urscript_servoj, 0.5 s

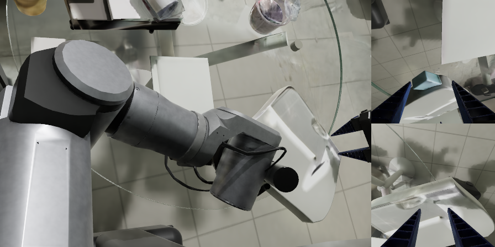R joints -1 -63 -9 -79 -75 88 -33, 228 -495 75, -2 16 -99, -95 -31 -3, 50. L joints -73 12 -90 -99 39 62 -113, 224 -168 55, 18 -34 -92, 98 -1 20, 76. Camera 147 195 720, 19 -37 -91, -8 -93 36
servoj([-0.0092, -1.0914, -0.1559, -1.3805, -1.3170, 1.5364, -0.5788]) # right
rq_move(132) # right
servoj([-1.2658, 0.2036, -1.5769, -1.7295, 0.6785, 1.0818, -1.9733]) # left
rq_move(68) # left

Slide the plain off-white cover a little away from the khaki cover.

servoj([-0.0172, -1.0356, -0.1000, -1.6241, -1.2406, 1.5424, -0.2792]) # right
rq_move(144) # right
servoj([-1.4155, 0.2112, -1.5708, -1.6525, 0.9227, 1.1176, -1.6916]) # left
rq_move(111) # left
